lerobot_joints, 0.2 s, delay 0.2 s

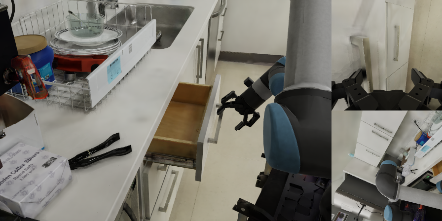R joints -254 -35 106 -151 -52 -6, 426 -440 -141, 55 30 -77, -75 -22 -62, 85. Camera 111 563 556, 42 -73 -54, -87 -50 0
{"j1.pos": -253.9, "j2.pos": -34.6, "j3.pos": 105.8, "j4.pos": -151.1, "j5.pos": -52.0, "j6.pos": -6.2, "grip.pos": 100}

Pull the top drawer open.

{"j1.pos": -256.7, "j2.pos": -35.2, "j3.pos": 106.9, "j4.pos": -149.3, "j5.pos": -52.9, "j6.pos": -9.7, "grip.pos": 100}
